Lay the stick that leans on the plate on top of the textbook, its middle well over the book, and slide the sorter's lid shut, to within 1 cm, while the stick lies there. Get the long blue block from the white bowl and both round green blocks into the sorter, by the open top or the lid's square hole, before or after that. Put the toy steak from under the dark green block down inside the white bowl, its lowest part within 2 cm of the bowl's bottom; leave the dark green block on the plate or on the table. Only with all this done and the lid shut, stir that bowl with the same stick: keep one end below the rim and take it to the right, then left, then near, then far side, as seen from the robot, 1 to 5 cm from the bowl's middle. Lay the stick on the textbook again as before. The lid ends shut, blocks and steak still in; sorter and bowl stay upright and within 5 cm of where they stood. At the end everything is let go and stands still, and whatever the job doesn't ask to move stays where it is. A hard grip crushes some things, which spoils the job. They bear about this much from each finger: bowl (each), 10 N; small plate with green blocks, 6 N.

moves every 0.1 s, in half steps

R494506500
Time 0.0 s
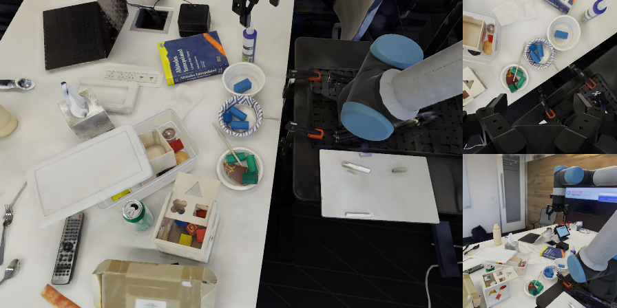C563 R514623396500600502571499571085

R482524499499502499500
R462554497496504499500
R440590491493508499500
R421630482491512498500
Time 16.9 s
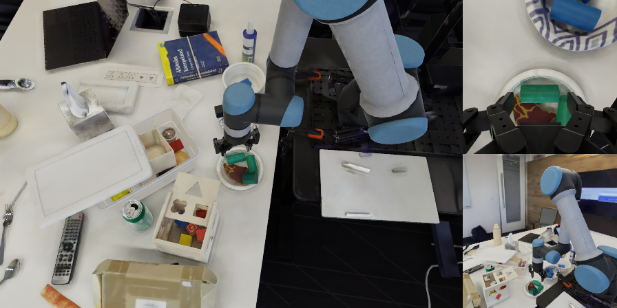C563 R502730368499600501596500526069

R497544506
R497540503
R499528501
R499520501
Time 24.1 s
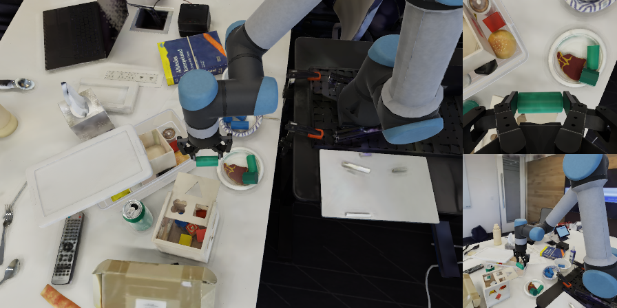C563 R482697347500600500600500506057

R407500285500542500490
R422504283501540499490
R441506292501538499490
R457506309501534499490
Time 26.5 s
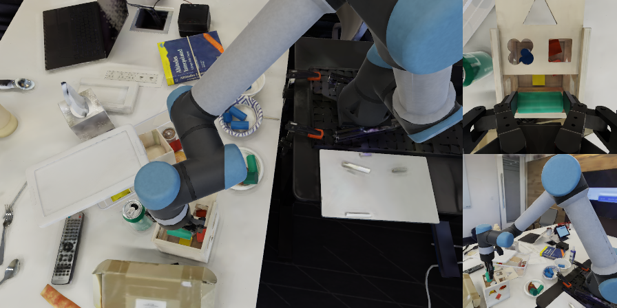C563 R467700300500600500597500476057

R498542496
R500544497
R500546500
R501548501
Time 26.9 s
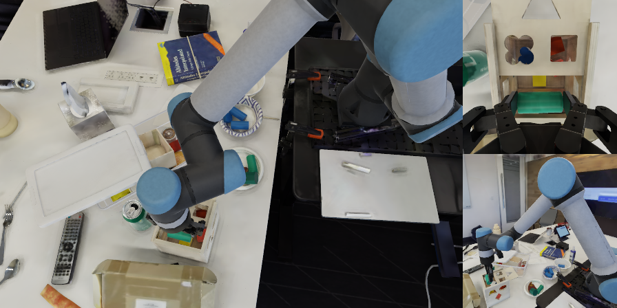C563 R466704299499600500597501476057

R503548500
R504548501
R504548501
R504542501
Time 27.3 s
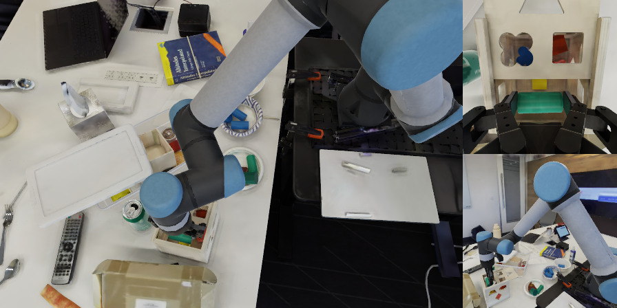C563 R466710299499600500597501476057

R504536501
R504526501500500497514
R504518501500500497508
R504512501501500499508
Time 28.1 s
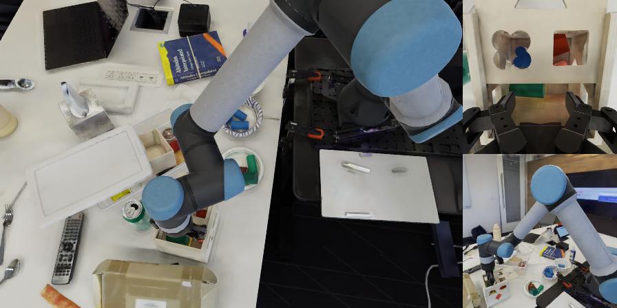C563 R466714299500600500597500476065

hold
hold
hold
hold
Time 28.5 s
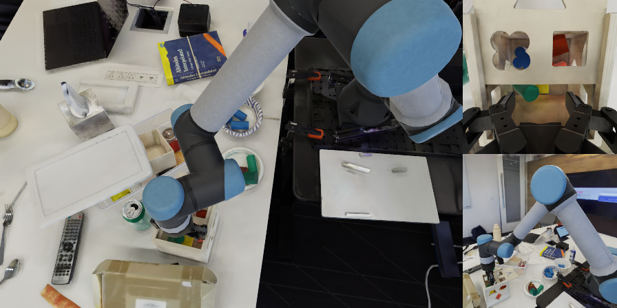C563 R467714299500600500597500477065

hold
hold
R500486500500498500500
R500474500500496500500
R500464500500492500500
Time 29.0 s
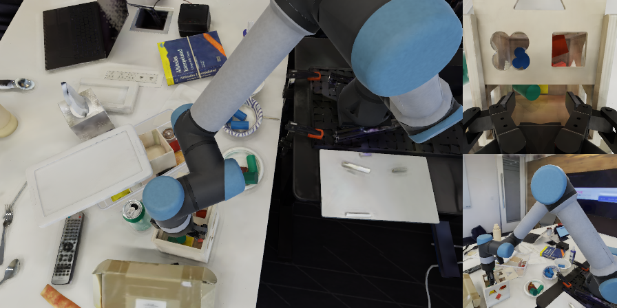C563 R467714299500600500597500477065

R497454500500490500500
R497448500500490500500
R496444499500490500500
R496452499499492501500
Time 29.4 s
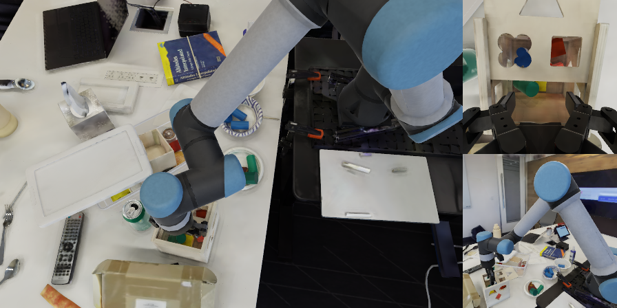C563 R467709300501600500598499481065

R494450497499492501485
R494450497499492501485
R494446497499490501485
R493442499500490503490
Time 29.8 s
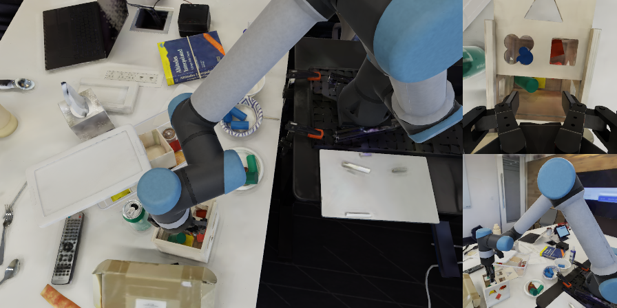C563 R467704300501600500599499485053

R493440499500490503494
R493440499500490503500
R493450499500492503500
R494462497499494501500
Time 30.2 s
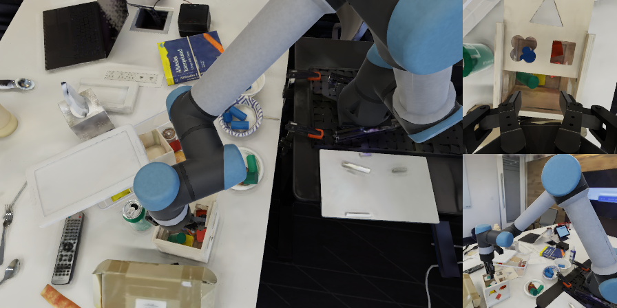C563 R467699300501600500599499489050

R494472497
R494480497
R494484497
R493486499
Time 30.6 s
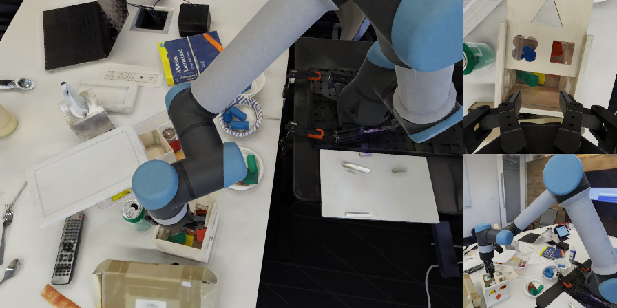C563 R467697300501600500600499490050

R494488500
R496492499
R497496500
hold
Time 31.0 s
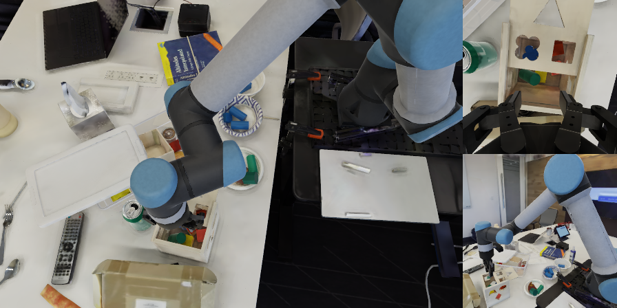C563 R466696299500600500600500490050

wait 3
R506506517501498499500
R521514566505494494500
R551524634508486485500
R590536704510478477500
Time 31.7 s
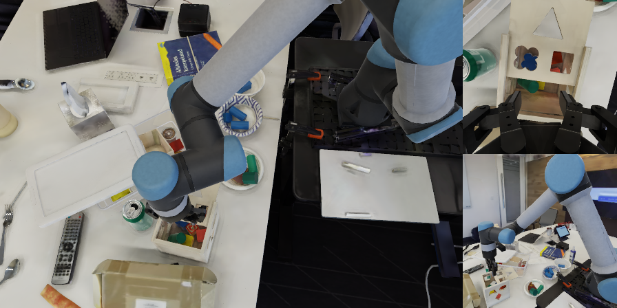C563 R467696304501600501600499492050

R635544756511472467500
R620536713507476471500
R653538721504472466500
R679536713501472463500
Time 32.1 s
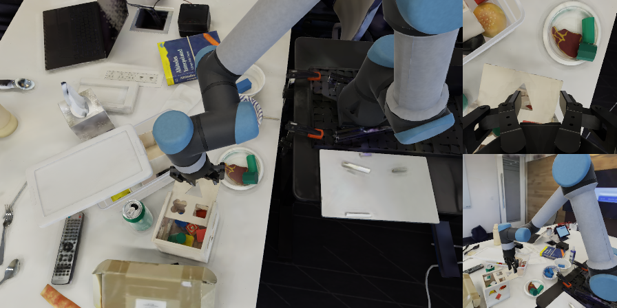C563 R483701334514599505599486503050

R650530665500478470500
R667528655496476469500
R663524630494478471500
R642520603493482475500
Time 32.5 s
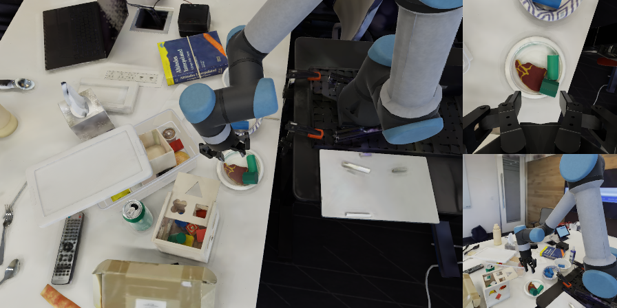C563 R499704352525597506596475512050

R604514570495488482500
R568510541497492489500
R539506522498496493500
R522504512
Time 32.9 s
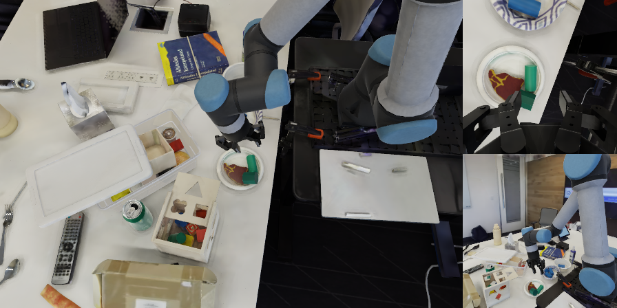C563 R511706360531595506593468517050

R513502506
R509502502
R507502501
R504502501
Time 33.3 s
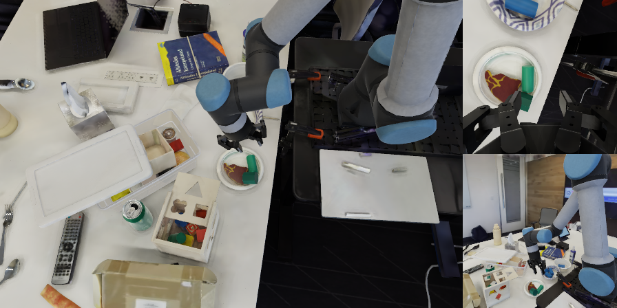C563 R512706361532595506593468518050

R503500500
hold
hold
hold
hold
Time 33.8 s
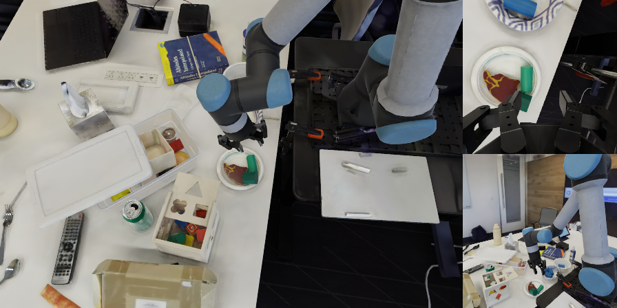C563 R513706361532595506593467518050

R497512500500500500487
R497524503500502500487
R496536504500502500487
R497544506
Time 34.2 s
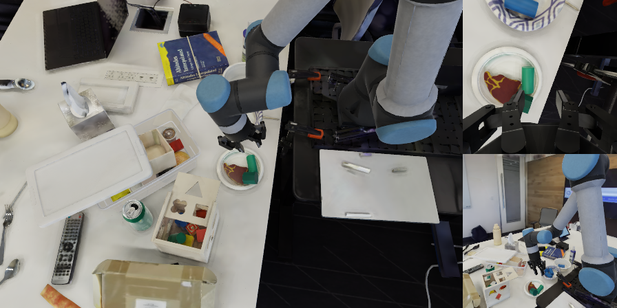C563 R512707361532595506593468517042

R499548507
R500550508
R500552508500504500500
R502548507
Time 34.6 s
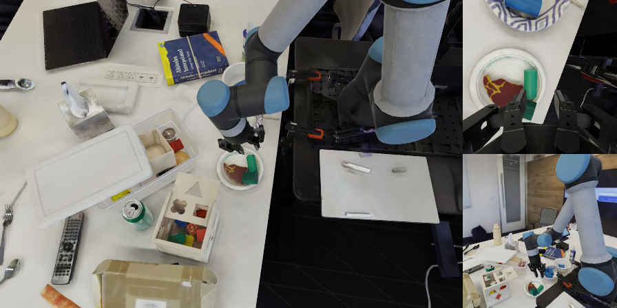C563 R512713362532595506593468516037

R502548507
R502550507
R502550507
R502552507500504500500
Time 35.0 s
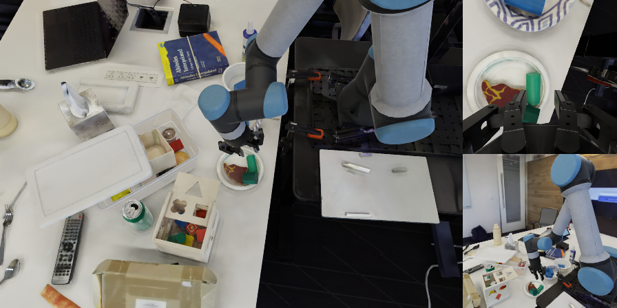C563 R512718362532595505593468515037

R502552507
R502554507
R503554508
R502550507499504499500
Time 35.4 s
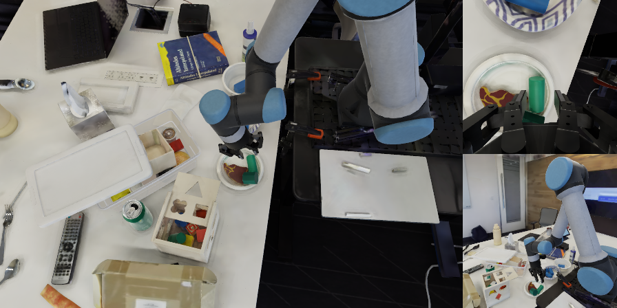C563 R512725363531595505594468514037

R505548507
R506548505
R509548505
R512548505
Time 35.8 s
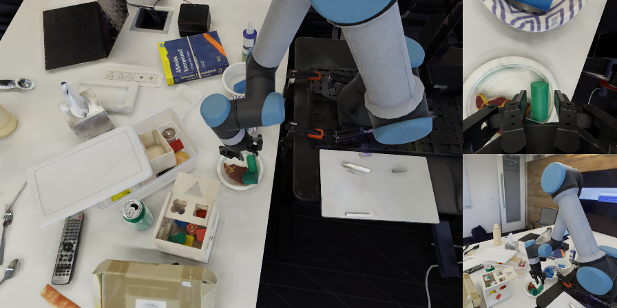C563 R512730364532595504594468513037

R513544504
R511540502
R510528501
R507520501
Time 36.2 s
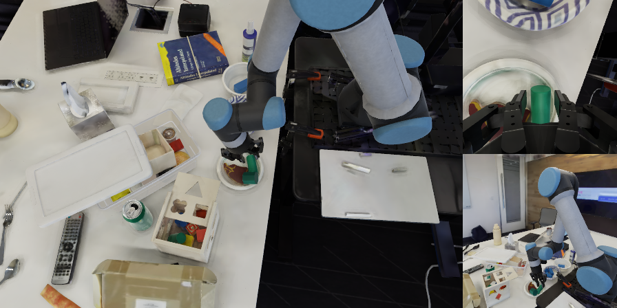C563 R513734365532595504594468513037

R506512500
R506508500
R503506500
R503504500
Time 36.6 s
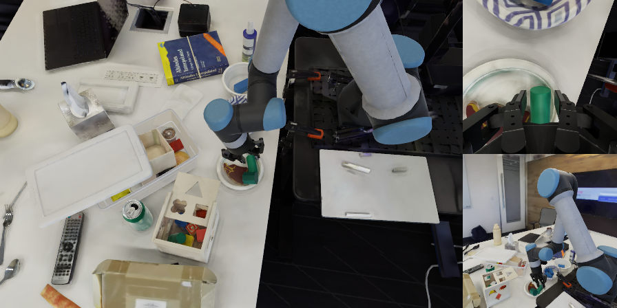C563 R514735365532595504594468513037

R503504500
hold
hold
R500500500500500500463
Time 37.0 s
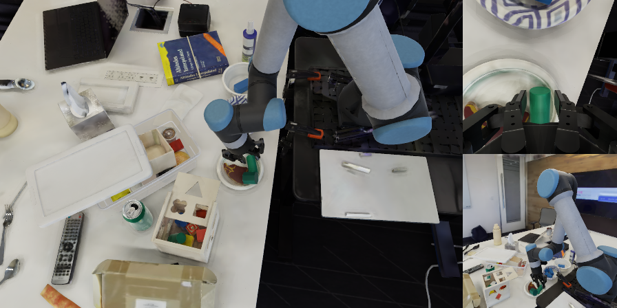C563 R514736365532595504594468513037

R500500500500500500463
R500500500500500500463
hold
R500500500500500500472
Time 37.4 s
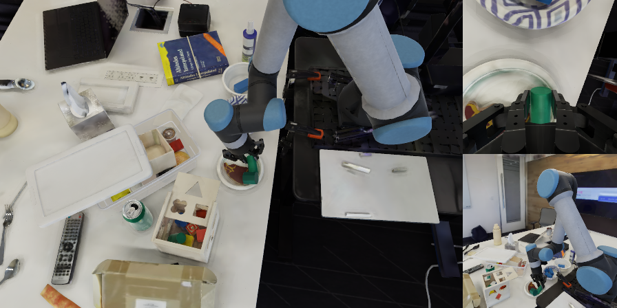C563 R514736365532595504594468513028

R500500500500500500473
R500500500500500500473
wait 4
R500488500
R500476500
R500464500
R497454500
R497450500
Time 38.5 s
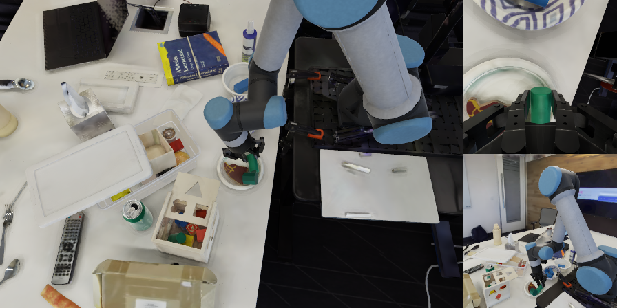C563 R514733365532594504594467513028

R497448500
R497446500
R497446500
R497456500
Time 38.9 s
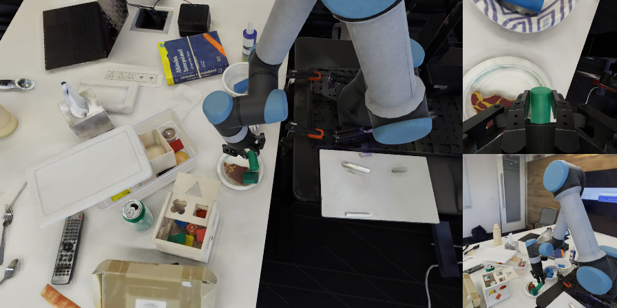C563 R514727365533594504594467513028

R497456500
R499456499
R500452500
R500450500
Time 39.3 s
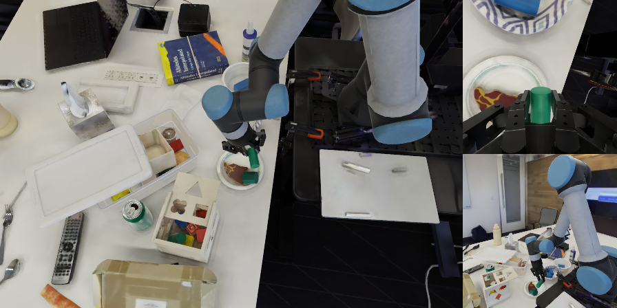C563 R514722365533594504594467513028

R500448500
R497448500
R497446500
R497446500
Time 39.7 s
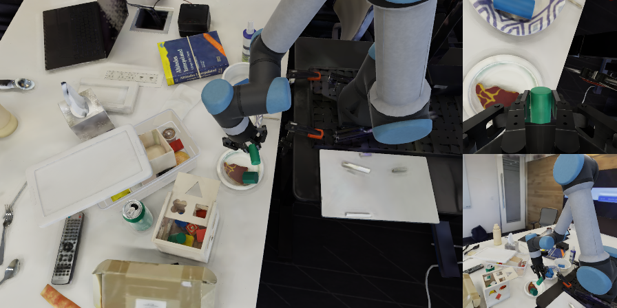C563 R515717365533594504593467513028

R494456500
R494456500
R494454500
R494452500
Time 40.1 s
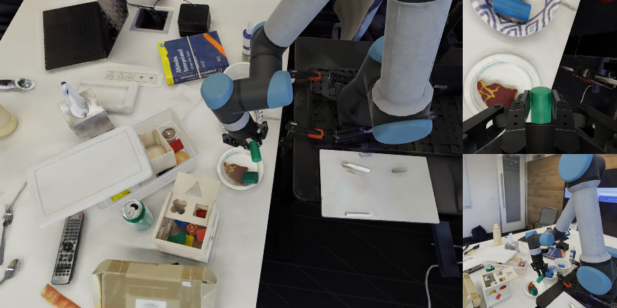C563 R515712365533594504593467513027

R494448500
R494446500
R494446500
R494456500
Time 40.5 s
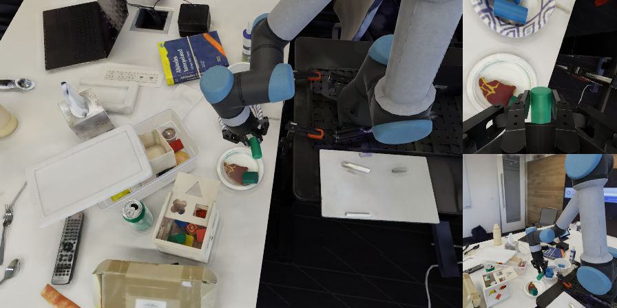C563 R515705365533594504593467513027

R494468500
R494478500
R494486500
R492490500
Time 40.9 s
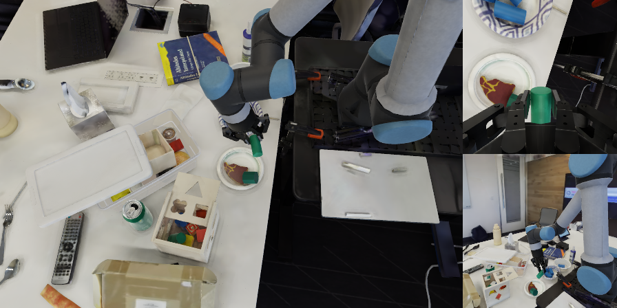C563 R515703365533594504593467513027

R494492500
R494496500
hold
hold
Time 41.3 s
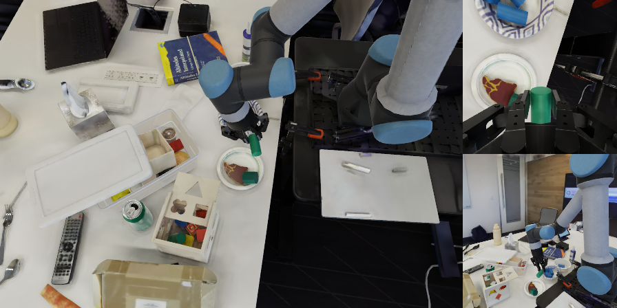C563 R514702365532595504594468513027

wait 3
R490502488499502501490
R458502454492510506490
R415500403481522512490
R368494345465534517490
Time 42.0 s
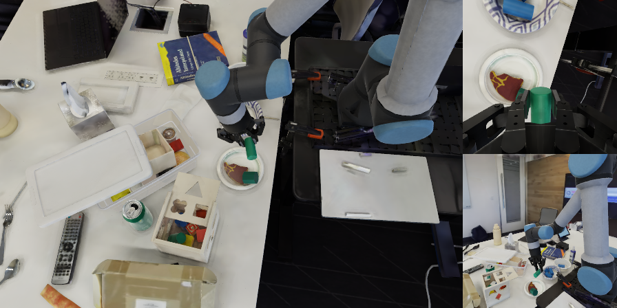C563 R511702362530595502595470511027

R332484287453542519490
R362484319460534515490
R353472290452538513490
R357462271448538507490
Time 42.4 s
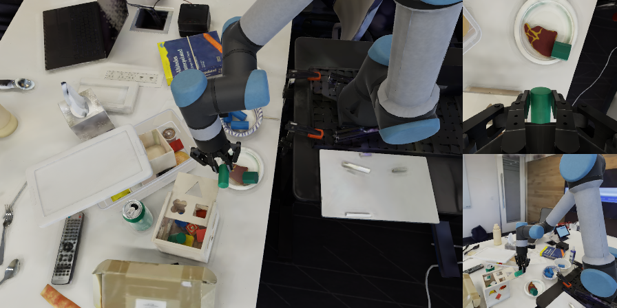C563 R491700337521595478598479499027

R390468315458528505490
R394460305455528502490
R411458319457524499490
R431462347464518497490
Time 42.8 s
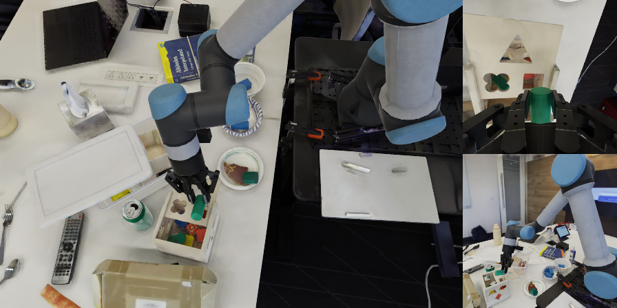C563 R477695314515590458597480491027

R453472389474512495490
R473484432484508496490
R488492462491504498490
R496498480
